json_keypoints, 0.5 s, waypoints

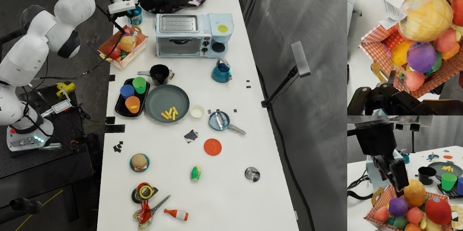R 588 434 192, -1 -11 -99, -100 7 0, 88. Camera 447 -711 1207, 17 42 -89, 93 -36 1
{"arm": {"points": [589.6, 447.2, 311.4, 642.3, 430.7, 192.0, 534.7, 437.9, 192.2]}}

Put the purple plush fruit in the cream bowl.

{"arm": {"points": [586.5, 437.7, 222.5, 639.1, 421.2, 103.1, 531.6, 429.3, 103.3]}}
